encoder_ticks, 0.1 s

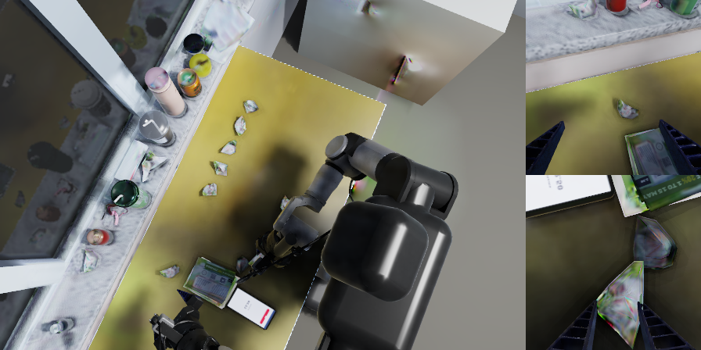R joints -37 -23 70 -105 -26 63 -80, 236 89 12, 17 49 -86, 95 -32 0, 43. L joints -2 29 22 -125 46 74 101, 435 318 223, 77 -21 -61, -26 -97 1, 103. Camera 253 53 1429, 7 -16 -98, -91 -41 0
1629,1791,2841,859,1754,2764,1143,43,2020,2376,2303,624,2575,2888,3199,103

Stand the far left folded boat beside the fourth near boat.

1626,1788,2836,843,1751,2778,1146,42,2020,2376,2303,624,2575,2888,3199,103
